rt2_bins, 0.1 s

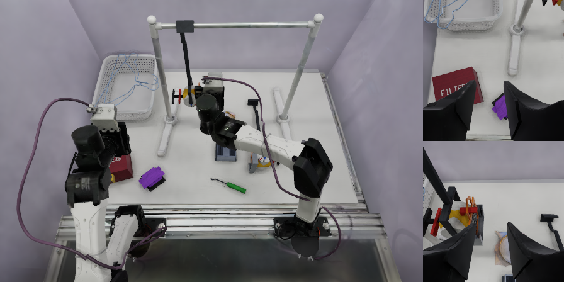R 407 37 282, 100 0 -10, 0 -100 1, 42. L 219 317 294, 90 1 -43, 1 -100 0, 39. Camera -177 35 956, 50 0 -87, 0 -100 0

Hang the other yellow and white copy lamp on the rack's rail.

0 126 118 121 128 143 129 129 128 128 128 128 128 128 138
